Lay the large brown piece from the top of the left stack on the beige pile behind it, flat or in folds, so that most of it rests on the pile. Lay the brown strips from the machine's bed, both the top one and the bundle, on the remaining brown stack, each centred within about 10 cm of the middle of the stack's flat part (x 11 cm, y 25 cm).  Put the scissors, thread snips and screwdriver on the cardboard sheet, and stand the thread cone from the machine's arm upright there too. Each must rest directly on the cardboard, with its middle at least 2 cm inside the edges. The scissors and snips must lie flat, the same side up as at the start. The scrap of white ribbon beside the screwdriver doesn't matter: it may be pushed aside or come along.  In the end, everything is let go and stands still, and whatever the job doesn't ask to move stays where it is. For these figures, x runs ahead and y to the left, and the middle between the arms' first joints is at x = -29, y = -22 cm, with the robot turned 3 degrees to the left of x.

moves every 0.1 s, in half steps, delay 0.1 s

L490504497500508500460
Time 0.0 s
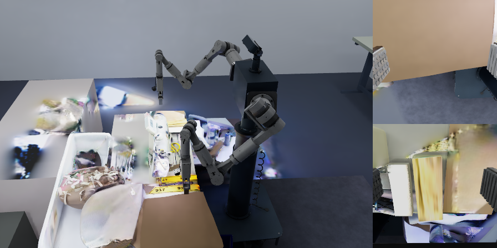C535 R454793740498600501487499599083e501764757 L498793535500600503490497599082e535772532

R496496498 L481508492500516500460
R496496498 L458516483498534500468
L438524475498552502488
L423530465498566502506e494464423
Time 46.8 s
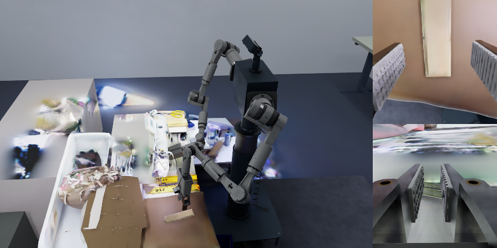C535 R444838640406529485486504599016e526772712 L494822534492600497467500594060e555758492

R509490511
R525498533502512498500
R538492540506514499500
R527498507
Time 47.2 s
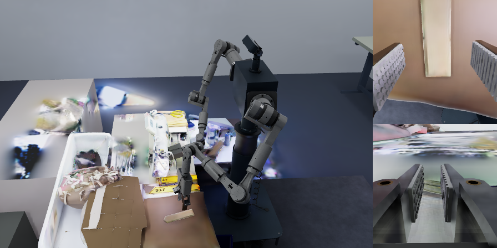C535 R442839638406528481481503598016e527773712 L494822534492600497467500594060e555758492

R538488536504518496500
R515498508
hold
hold
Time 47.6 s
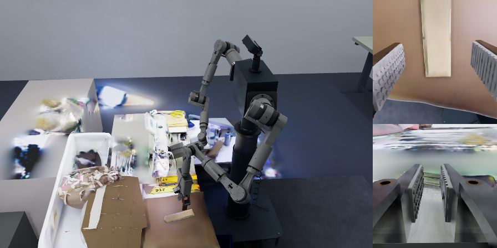C535 R447837643405530489488501599016e527773713 L494822534492600497467500594060e555758492

hold
hold
R512498501
R524498503500498498500
R536498502
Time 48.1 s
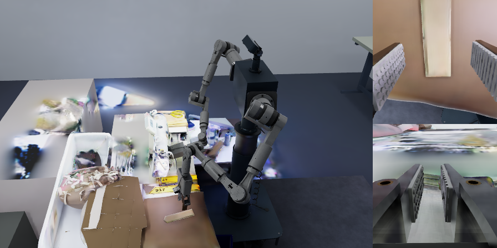C535 R449837643405530488488501599016e527774714 L494822534492600497467500594060e555758492

R542496505502498498500
R546496503502498496500
R548496503500498496500
R564492507501498494500
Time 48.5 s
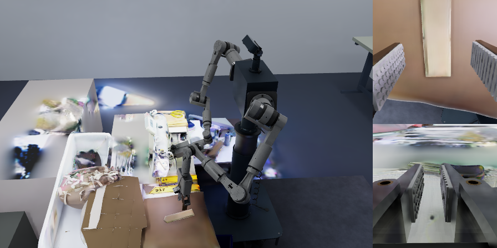C535 R457836644406532488487501599016e529776718 L494822534492600497467500594060e555758492

R579490511501498490500
R584490525501500488500
R580490537501504488500
R575490567501512490500
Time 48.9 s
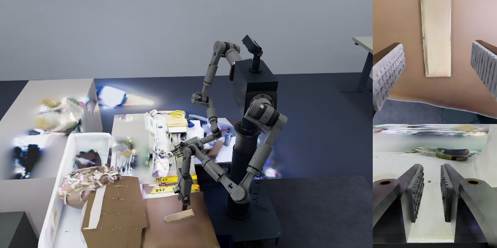C535 R475833649409539489488500599016e533781726 L494822534492600497467500594060e555758492

R570490592501516490500
R554494611501520490500
R541494617499522492500
R527498622499522494500
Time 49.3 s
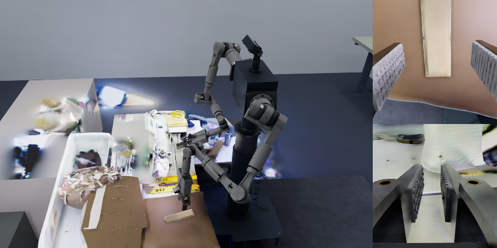C535 R486831668410544501501500600016e537784736 L494822534492600497467500594060e555758492

R514502626500522496500
R497504614500522498500
R487504599500520498500
R473506578500516498500
